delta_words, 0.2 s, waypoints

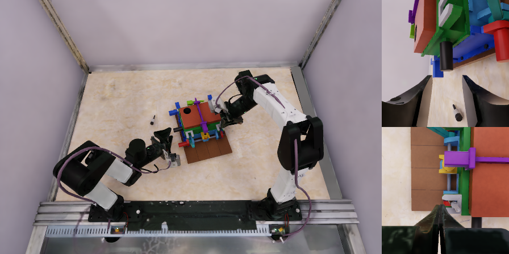R 98 800 461, -69 71 -17, -26 -3 97, 0. L -112 857 453, 75 19 63, 9 92 -38, 39. Camera 945, -3 87 49, 100 3 0

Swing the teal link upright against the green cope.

R right 2 up 3 near 6 tipnear 1 L right 0 tipaway 0 open 1
